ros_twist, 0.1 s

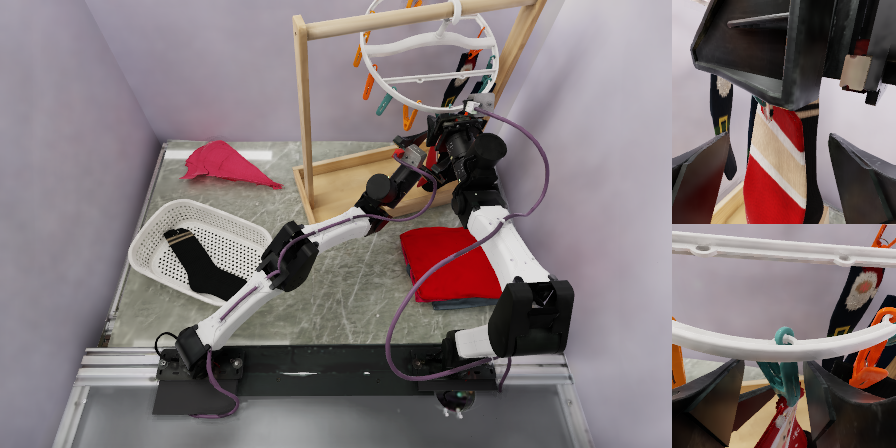R 469 -253 377, 97 18 15, 18 -98 0, 48. L 456 -268 306, 54 -61 58, -75 -67 -1, 83. Camera -176 5 957, 52 -2 -85, 0 -100 2

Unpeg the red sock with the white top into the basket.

right_twist: {linear: {x: 0.000, y: 0.000, z: 0.000}, angular: {x: 0.00, y: 0.00, z: 0.00}}
right_gripper: {position: 0.047}
left_twist: {linear: {x: 0.005, y: -0.003, z: 0.001}, angular: {x: 0.00, y: 0.00, z: 0.00}}
left_gripper: {position: 0.083}
